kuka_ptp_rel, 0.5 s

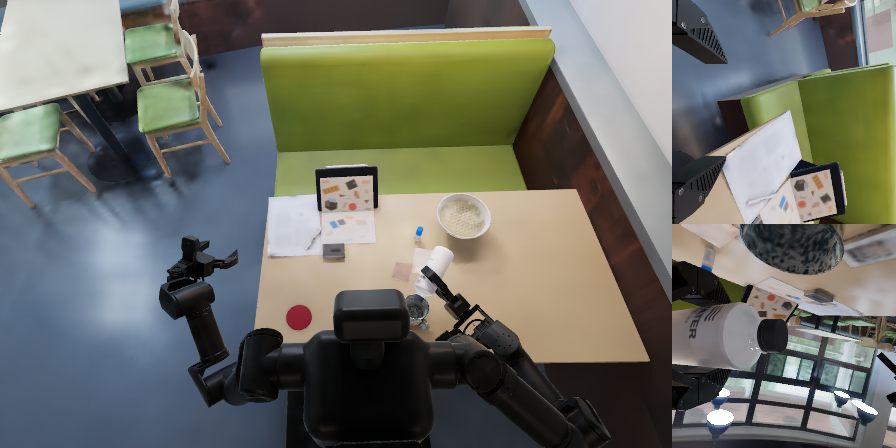R joints 58 -45 -20 -127 69 -13 -23, 342 -223 183, 81 58 0, -14 19 97, 66. L joints -1 26 35 -112 -11 52 -69, 481 464 139, 76 -29 -59, -36 -93 0, 108. Camera -171 49 1343, 52 1 -85, -2 -100 -2

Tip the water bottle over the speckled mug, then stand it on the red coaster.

R: PTP_REL {A1 1.63, A2 -5.09, A3 -1.06, A4 -4.29, A5 -22.05, A6 -5.12, A7 13.99}
R: GRIP(26.0)
